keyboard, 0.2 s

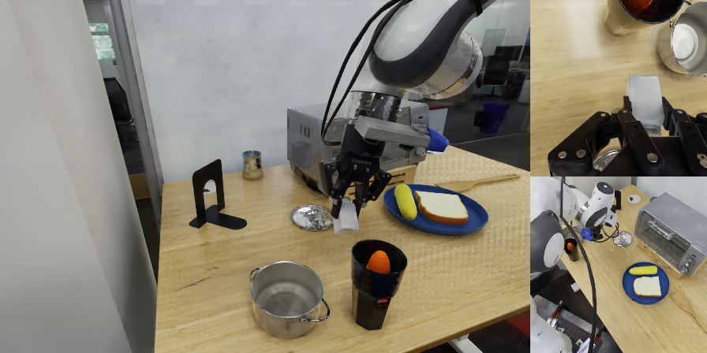R 143 289 456, -21 96 -21, -96 -24 -14, 36. Camera 417, -1 42 91, 100 3 0

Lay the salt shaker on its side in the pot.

> a24 f1 s16 k2 e4 l2 x36
